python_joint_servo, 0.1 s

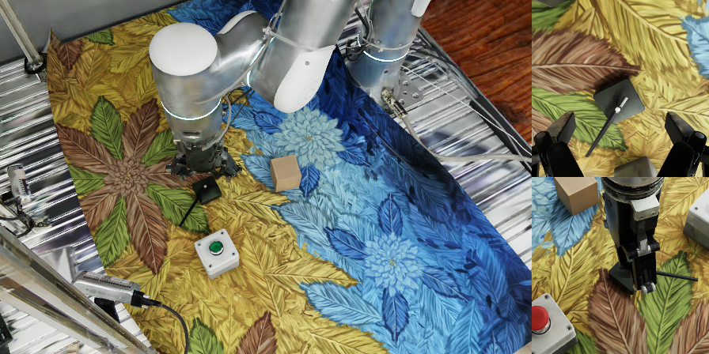R joints 32 -23 -10 125 7 58 135, 512 87 55, 0 0 -100, -88 47 0, 91. Camera 641 545 987, -24 -39 -89, -88 47 4
arm.servo_j([0.553, -0.408, -0.170, 2.175, 0.126, 1.008, 2.353])
arm.gripper.move(0.091)

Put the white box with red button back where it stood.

arm.servo_j([0.541, -0.405, -0.169, 2.176, 0.124, 1.006, 2.337])
